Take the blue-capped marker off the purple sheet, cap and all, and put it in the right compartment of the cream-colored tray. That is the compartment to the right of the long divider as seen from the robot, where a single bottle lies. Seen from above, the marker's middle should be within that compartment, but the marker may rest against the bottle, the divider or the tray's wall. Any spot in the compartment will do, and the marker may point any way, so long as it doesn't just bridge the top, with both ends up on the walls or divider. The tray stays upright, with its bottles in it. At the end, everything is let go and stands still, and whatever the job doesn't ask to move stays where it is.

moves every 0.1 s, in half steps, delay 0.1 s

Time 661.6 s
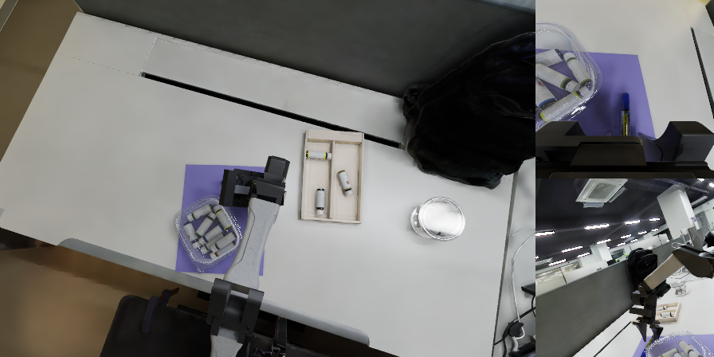C577 R483722294443577528516477596046

R497526493496500501486
R497530493496500501508
R497534493494500501500
R497536493494500501500
R498540491493500503500
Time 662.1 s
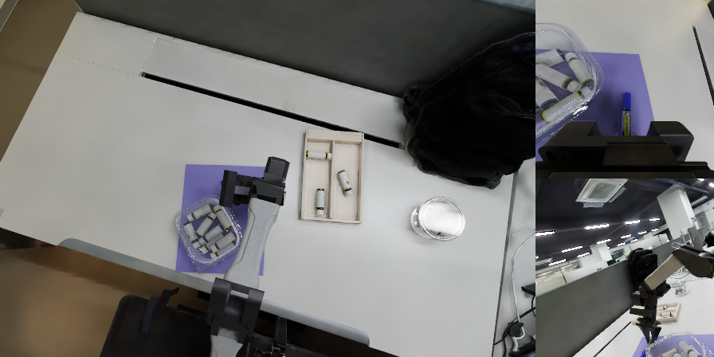C577 R483723293443577527516478596027

R498540491493500503495
R498540491493500503495
R497542493493500503500
R497542493494500501500
R497542493494500501487
R497540493494500501487
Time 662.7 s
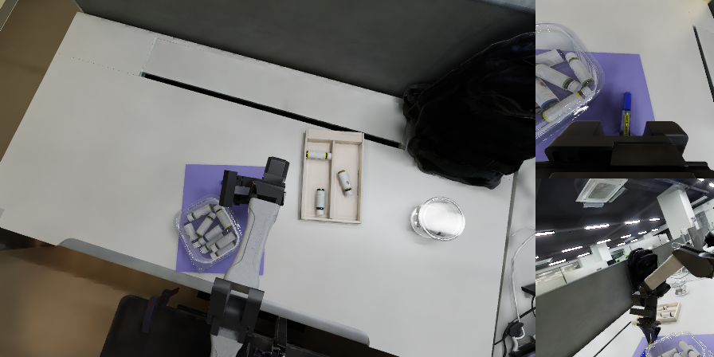C577 R483723293442577527516479596020

R499538494494500501491
R499538494494500501493
R499538494494500501493
R499538494494500501493
R499538494
R499538494
R499538494
R499538494
R499538494
R499538494
R499538494
R499538494
R503506503500500498490
R505474514507500496490
R508444520514500495490
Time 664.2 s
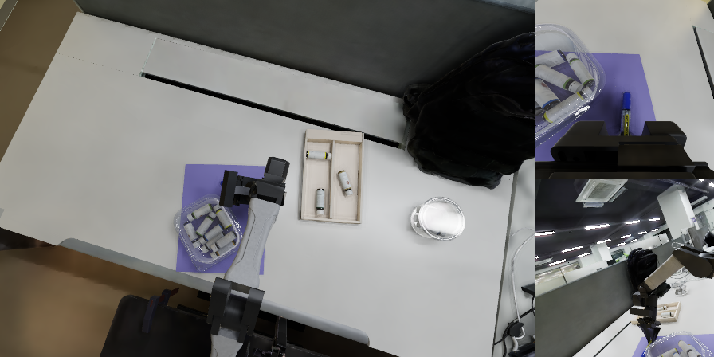C577 R482723293442577527517479596016

R508412529520500492490
R511382533527500492490
R512352538533500489490
R512360536531500489490
R510384529527500492490
R506420518518500494490
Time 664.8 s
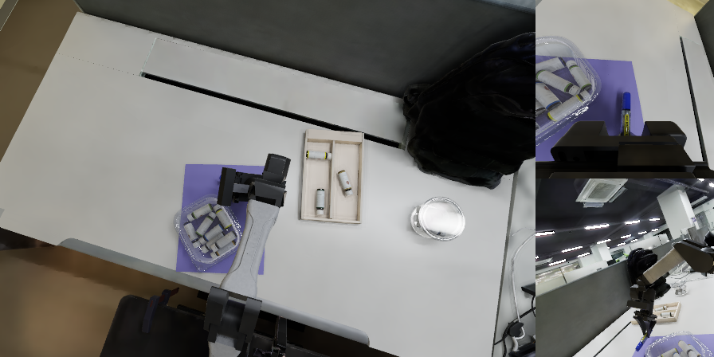C577 R483711297444575534516469594016

R504448511512500495490
R504452509509500496490
R504454509509500496490
R504454507509500496490
R504456507509500496490
R503464507507500497490
